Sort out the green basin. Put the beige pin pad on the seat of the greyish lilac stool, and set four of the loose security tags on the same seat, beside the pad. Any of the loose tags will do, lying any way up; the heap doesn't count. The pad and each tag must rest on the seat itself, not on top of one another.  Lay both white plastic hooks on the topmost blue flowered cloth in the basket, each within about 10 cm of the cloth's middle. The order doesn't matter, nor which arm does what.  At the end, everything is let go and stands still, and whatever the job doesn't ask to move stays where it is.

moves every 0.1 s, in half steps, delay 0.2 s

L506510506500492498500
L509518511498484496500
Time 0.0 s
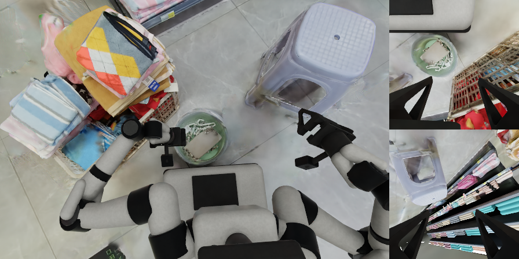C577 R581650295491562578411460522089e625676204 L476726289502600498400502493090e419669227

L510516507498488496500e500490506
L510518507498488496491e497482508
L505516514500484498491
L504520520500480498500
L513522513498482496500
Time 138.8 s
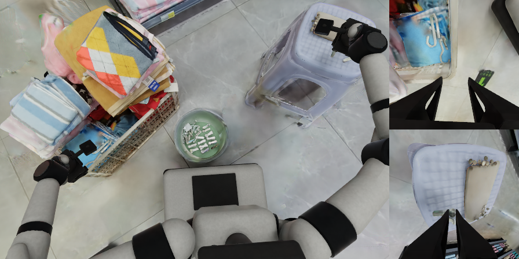C577 R629680370515593533539464585013e609626265 L393718261500600493571495430050e429616201

R505540508
R502542502
R502528500
R498514502
R498504504500500500514
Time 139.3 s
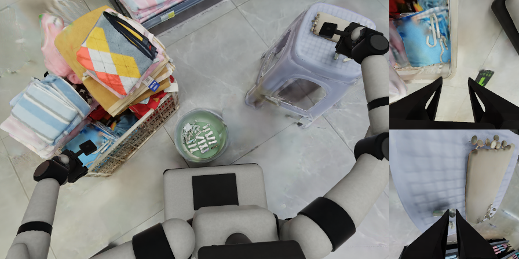C577 R632688371514594531539466586013e608629267 L393718261500600493571495430050e429616201

R496504502500498500512
R498504502500498500508
hold
hold
hold
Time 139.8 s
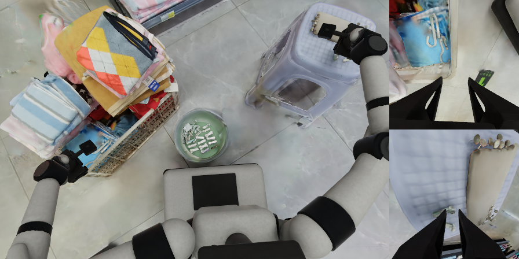C577 R632688372514594531538466586023e608629267 L393718261500600493571495430050e429616201

R494476496
R489454491
R466434475
R449426460
R441444457
R447458460
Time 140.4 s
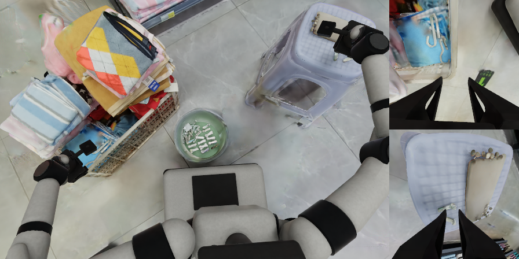C577 R624679368514594532537465586023e609625263 L393718261500600493571495430050e429616201

R453472460
R451474460
R449470462
R451470464
R451470464
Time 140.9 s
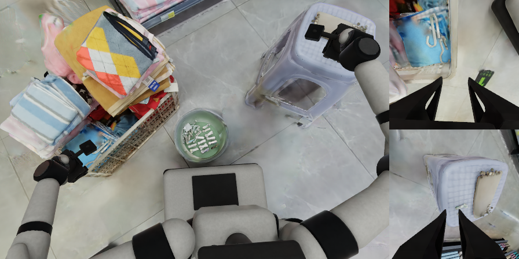C577 R608671357513594531537466586023e611616255 L393718261500600493571495430050e429616201

R449472462
R449472462
R452474466
R462478471
R470484476
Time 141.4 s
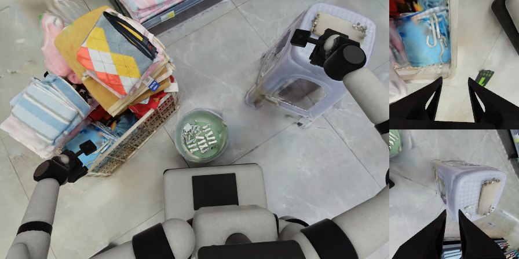C577 R596666349513594532537466586023e611612251 L393718261500600493571495430050e429616201

R476488478
R481490483
R485490485
R487492487
R487494489
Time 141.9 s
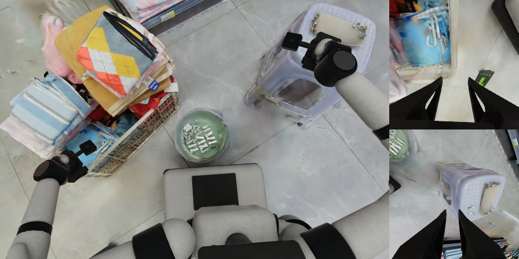C577 R590663345513594532537465586023e610610249 L393718261500600493571495430050e429616201

R489496489
R489496489
R487496489
R491496491
R494498494
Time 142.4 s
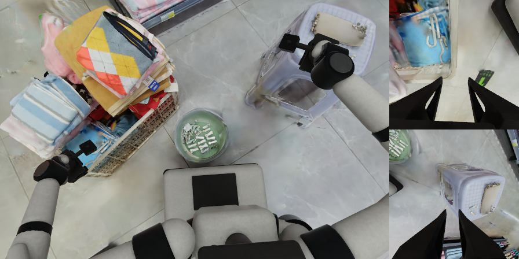C577 R587661343514594532538465586023e610609248 L393718261500600493571495430050e429616201

R498500496
hold
hold
hold
hold
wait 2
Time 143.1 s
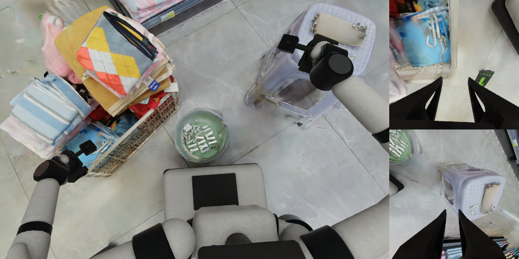C577 R587661342514594532538465586023e610609248 L393718261500600493571495430050e429616201

R496506504e497502508
R491520513498498498500e494510520
R482546525496496498500e491522537
R473572538496494496500e490538555
R462594545496492496500e485554569
R446616548494490500500e480570579
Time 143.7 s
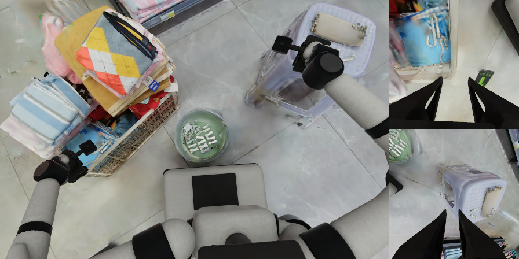C577 R583668346515594531535466587023e608614254 L393718261500600493571495430050e429616201

R432640545494488502500e474588582
R419660538494488504500e468606580
R404676523492488505500e462622575
R393684510491488509500e455636563
R380690491491490513500e448648548
